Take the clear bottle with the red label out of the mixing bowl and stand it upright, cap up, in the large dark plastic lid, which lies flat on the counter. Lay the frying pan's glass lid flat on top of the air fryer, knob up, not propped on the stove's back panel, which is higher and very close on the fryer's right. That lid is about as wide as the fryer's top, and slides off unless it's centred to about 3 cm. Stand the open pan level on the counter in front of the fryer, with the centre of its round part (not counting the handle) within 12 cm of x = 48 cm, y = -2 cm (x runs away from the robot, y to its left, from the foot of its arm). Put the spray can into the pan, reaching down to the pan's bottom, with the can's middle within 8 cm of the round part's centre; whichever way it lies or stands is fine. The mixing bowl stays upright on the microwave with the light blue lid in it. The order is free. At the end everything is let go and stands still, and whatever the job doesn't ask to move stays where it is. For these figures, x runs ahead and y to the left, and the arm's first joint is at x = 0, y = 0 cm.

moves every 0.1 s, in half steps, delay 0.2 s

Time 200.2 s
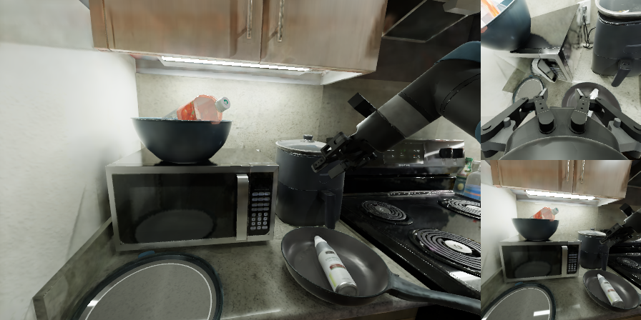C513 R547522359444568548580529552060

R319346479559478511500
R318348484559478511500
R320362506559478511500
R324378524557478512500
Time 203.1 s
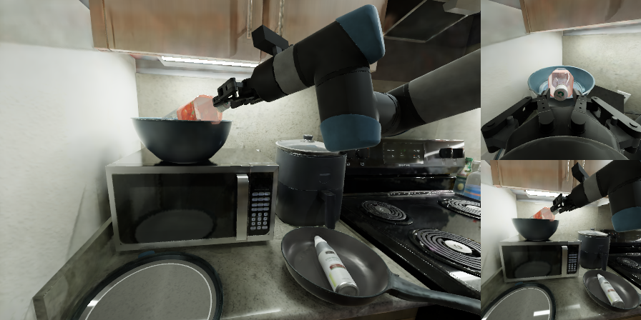C513 R492490371429529564567500574049

R494500506
R497500502500500500460
R498498501500500500460
R500498500500500500460
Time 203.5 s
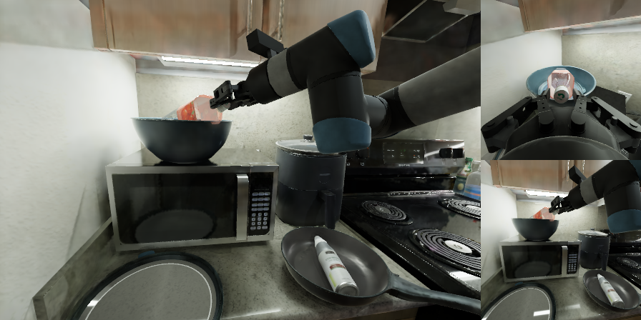C513 R491491372429529565568500574049

hold
R500500500500500500465
R500500500500500500472
R500500500500500500472
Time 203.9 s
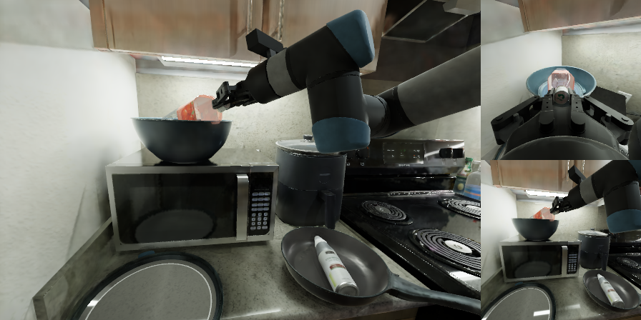C513 R491491372429529565568500574028

R503488496503500501472
R506478494504500503490
R504444479510494510490
R506412465517488518490
R496394443520476523490
R485384424522466527490
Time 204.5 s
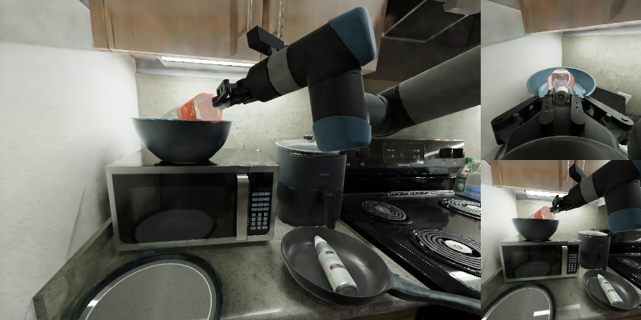C513 R491487371428526564567500574028

R470404384515446519490
R458426350510432510490
R448460323503420496490
R441490306495416482490
